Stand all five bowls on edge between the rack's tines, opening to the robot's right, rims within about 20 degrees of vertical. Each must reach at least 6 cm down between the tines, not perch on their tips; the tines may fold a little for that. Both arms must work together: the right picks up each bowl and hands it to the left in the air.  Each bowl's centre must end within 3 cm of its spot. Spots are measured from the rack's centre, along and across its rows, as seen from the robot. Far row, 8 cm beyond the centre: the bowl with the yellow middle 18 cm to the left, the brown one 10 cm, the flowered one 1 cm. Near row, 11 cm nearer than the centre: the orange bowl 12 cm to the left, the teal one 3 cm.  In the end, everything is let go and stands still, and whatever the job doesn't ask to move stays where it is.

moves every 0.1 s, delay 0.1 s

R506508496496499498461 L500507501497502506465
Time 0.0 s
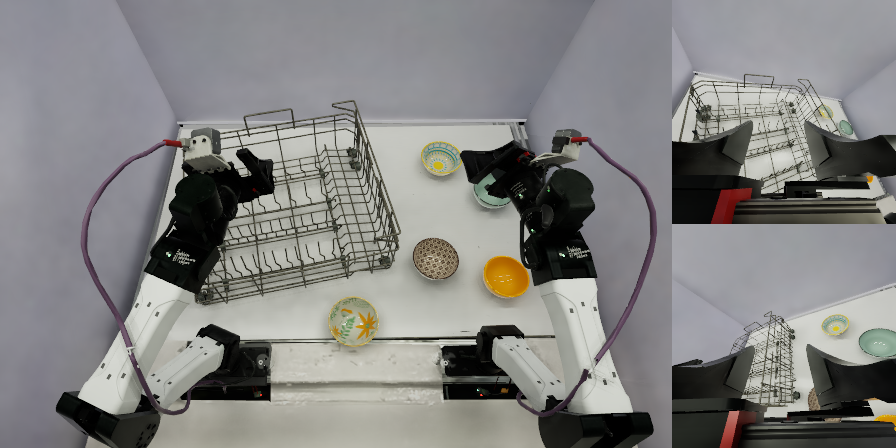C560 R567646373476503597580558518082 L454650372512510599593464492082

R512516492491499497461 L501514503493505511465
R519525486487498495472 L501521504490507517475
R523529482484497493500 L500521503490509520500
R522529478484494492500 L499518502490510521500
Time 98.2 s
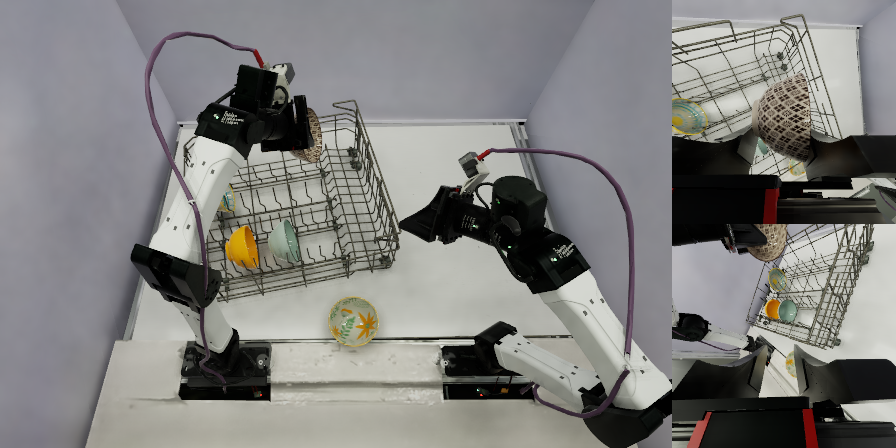C560 R531660342425534557562565543041 L475661395531568567595471485059

R511520466489513488500 L454518505491492517490
R511522469490514488500 L454519504491491517490
R512523472491516487500 L454519504490491518490
R512527476492517487500 L454522503490491518490
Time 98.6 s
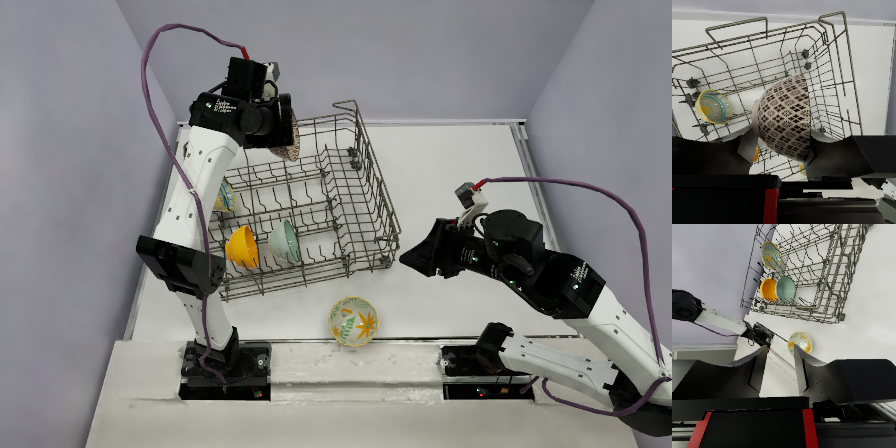C560 R530665327429545554568563538041 L463664398516574565598483495059

R512530480493518487500 L454523502490491518490
R512535487494520487500 L455526500490491519490
R510540491495520487500 L455526501490490519490
R507547495496520486500 L458527501491490519490
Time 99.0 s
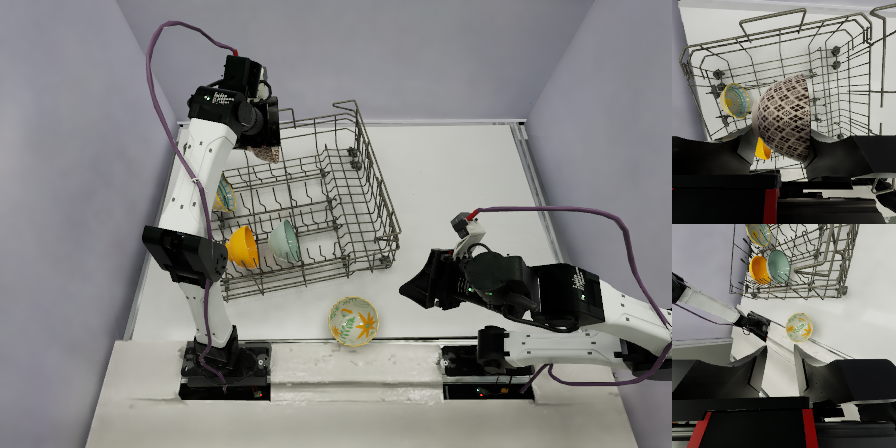C560 R530671314435554553574560530041 L452670401499580560600497505059

R506553495497518485500 L459530501490490518490
R505554498498516485500 L461534500490490518490
R504553499498515487500 L463540498489490518490
R503551501499513488500 L467547498489490518490
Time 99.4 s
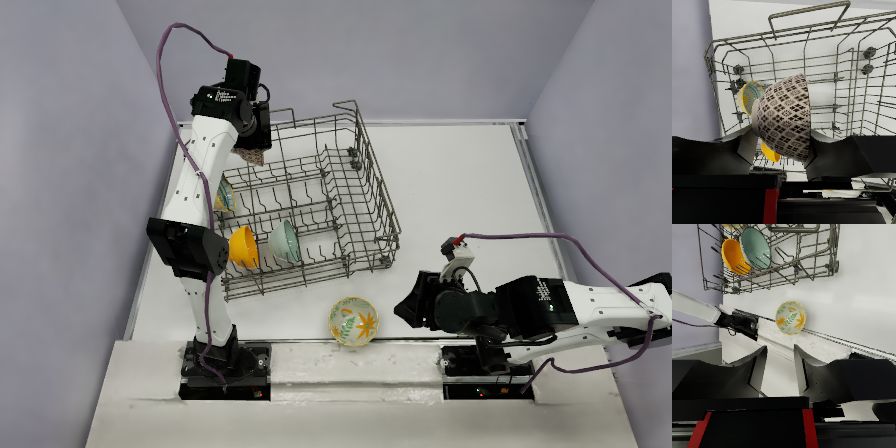C560 R529684309446564555582554518041 L444676403484582556598510515059

R502551501499511489500 L472548499490491517490
R500551502500510490500 L477547500492491515490
R498549503500509491500 L480545499494492514490
R496546504500508492500 L485532498496493511490
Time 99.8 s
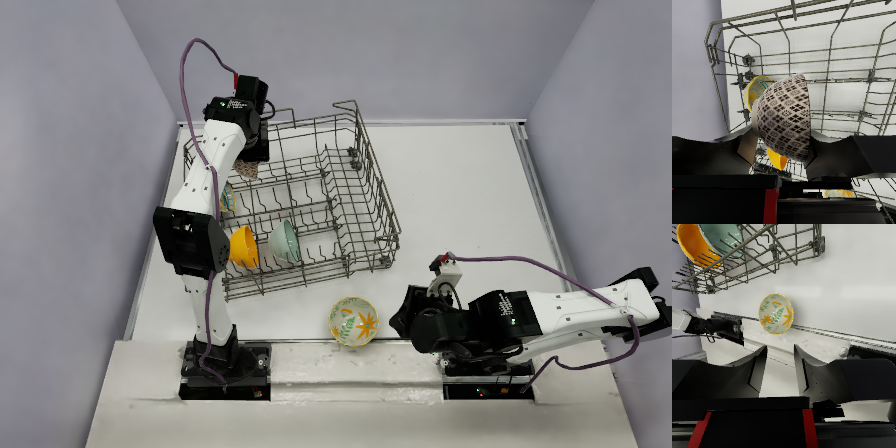C560 R529699307457571555588546509041 L438689403470583547595523519059

R496540505501506494500 L488520497497495509490
R496534505501505495500 L490508497498496507490
R499523504501504496500 L491506496498497506490
R500519504501503496500 L492507493497498505490
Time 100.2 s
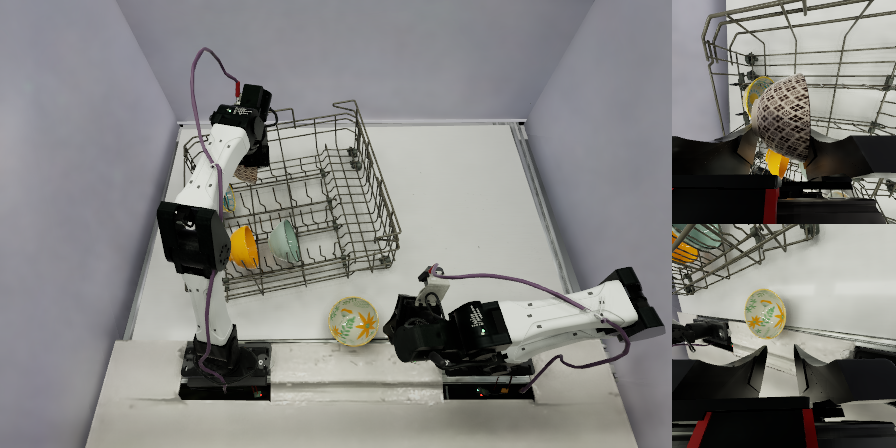C560 R527710307462574556590542505041 L436694404465582546594527523059

R501519505501503495500 L492507492496498505490
R504522505501503494500 L493507492496498505490
R505522505501503493500 L495504493497499503490
R506521506501503493500 L497504494497499502490
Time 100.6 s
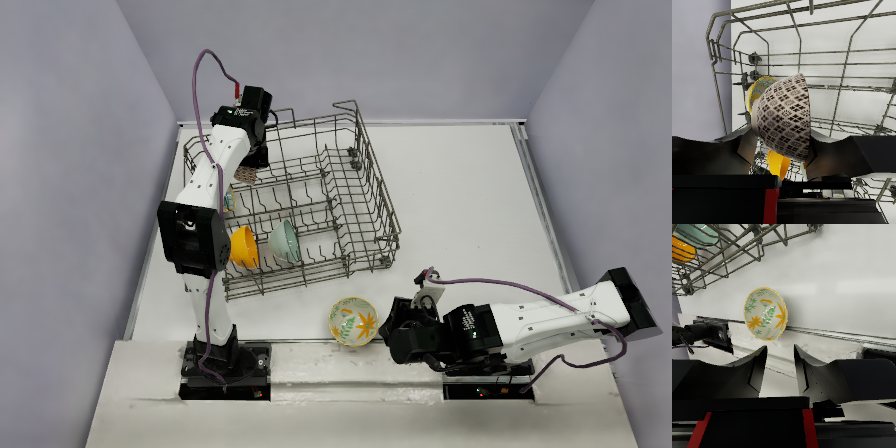C560 R525713307462574556590543504041 L435694404462581545592530524059

R506519506501503493500 L499504495497500501490
R506519506501503493500 L500501496
R506518506501503493500 L500501498
R507516506501502494500
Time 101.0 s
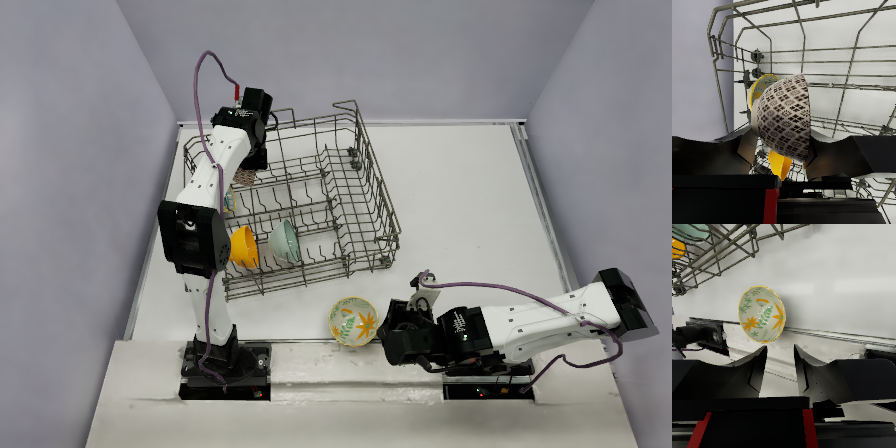C560 R524717307464575556591542503041 L434695403460581543592532524059

R509514506501502494500
R510512506501502494500
R510510505501502494500
R510509506502502494500
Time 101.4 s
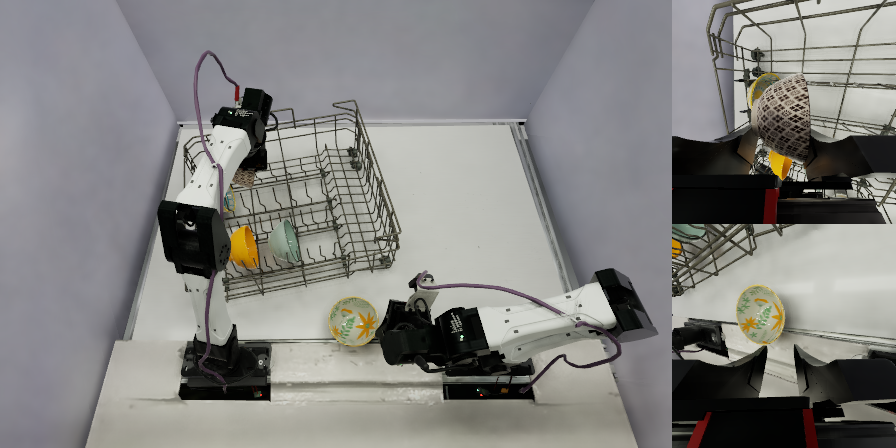C560 R524718307464575555591542502041 L434695402460581543592532524059

R510509505502502493500
R510509505502502494500
R509507505502501494500
R507504504502501496500
